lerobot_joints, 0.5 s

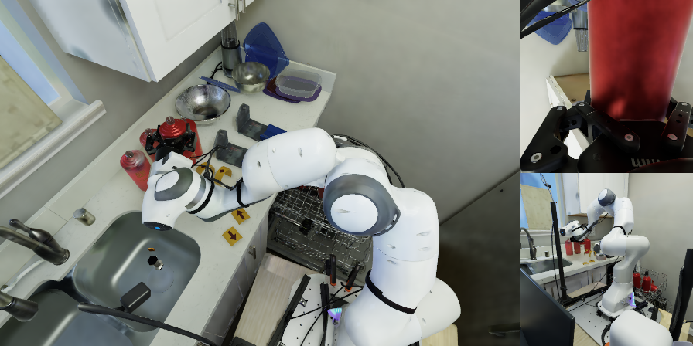R joints 45 34 55 -104 -127 97 121, 758 -206 285, 51 -86 0, 86 51 -2, 85. Camera 249 197 878, 25 -50 -83, -89 -45 0
{"j1.pos": 44.5, "j2.pos": 33.7, "j3.pos": 54.8, "j4.pos": -103.7, "j5.pos": -127.3, "j6.pos": 97.0, "j7.pos": 120.8, "grip.pos": 96}

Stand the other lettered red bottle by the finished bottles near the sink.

{"j1.pos": 55.9, "j2.pos": 46.5, "j3.pos": 47.5, "j4.pos": -96.9, "j5.pos": -138.7, "j6.pos": 88.9, "j7.pos": 125.6, "grip.pos": 68}
